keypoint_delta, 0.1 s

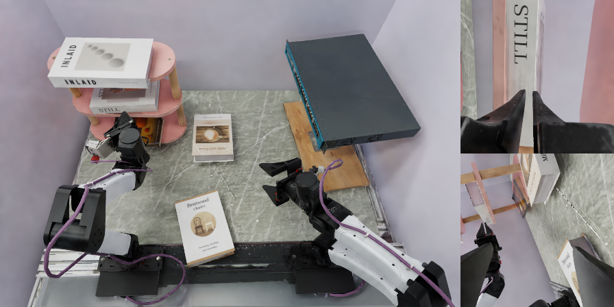R 131 803 405, -42 43 80, 19 90 -39, 88. L -343 733 586, -62 7 78, -4 -100 5, 10. Camera 966, 1 85 52, 100 -2 0

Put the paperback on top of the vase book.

R500500500499496502501504498 L499502499500496501500505501
